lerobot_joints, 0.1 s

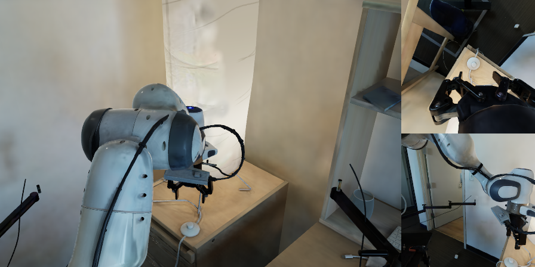R joints 2 37 -2 -98 2 135 -1, 675 16 149, -1 1 -100, 2 100 1, 87. Camera -319 -217 986, 85 17 -49, 20 -98 0
{"j1.pos": 2.4, "j2.pos": 37.0, "j3.pos": -1.5, "j4.pos": -97.8, "j5.pos": 1.7, "j6.pos": 135.2, "j7.pos": -0.5, "grip.pos": 99}

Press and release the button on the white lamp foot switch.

{"j1.pos": 2.6, "j2.pos": 37.7, "j3.pos": -1.6, "j4.pos": -97.0, "j5.pos": 1.3, "j6.pos": 135.3, "j7.pos": -0.2, "grip.pos": 100}
